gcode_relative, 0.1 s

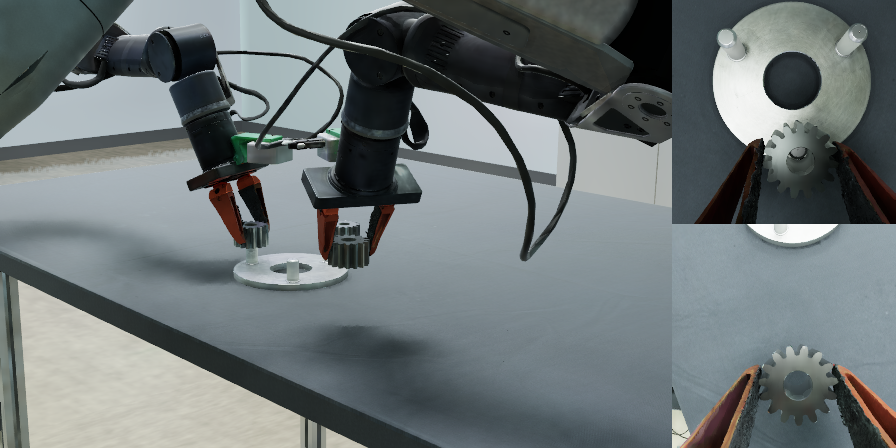R 218 -142 84, 16 38 -91, 91 -40 -1, 42. L 276 98 48, 13 -41 -90, -95 -33 1, 42. Camera -485 -890 353, 66 72 -23, 74 -67 0

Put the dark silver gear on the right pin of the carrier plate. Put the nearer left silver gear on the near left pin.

T1 G91 G1 X0.0 Y0.0 Z0.0 A0.0 B0.0 C0.0 S0.0
T2 G91 G1 X0.3 Y0.9 Z-4.3 A0.0 B0.0 C0.0 S0.0
